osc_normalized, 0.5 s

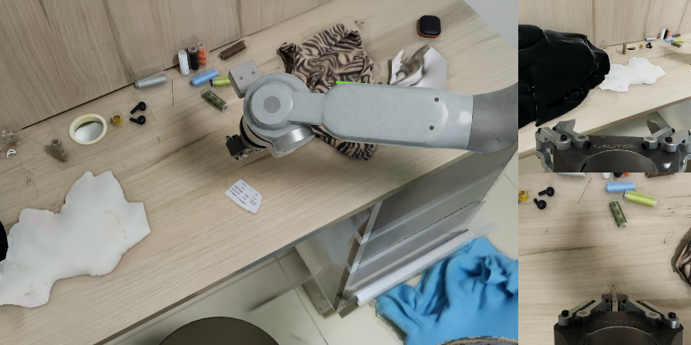R 612 -156 39, 38 -1 -93, -4 -100 0, 7. L 296 440 204, 74 -33 -59, -40 -92 2, 101. Camera 85 102 977, 44 -24 -87, -48 -88 0

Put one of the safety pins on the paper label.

[-0.234, 0.093, -0.028, 0.003, -0.005, 0.496, 0.90, 0.000, 0.000, 0.000, 0.000, 0.000, 0.000, -1.00]
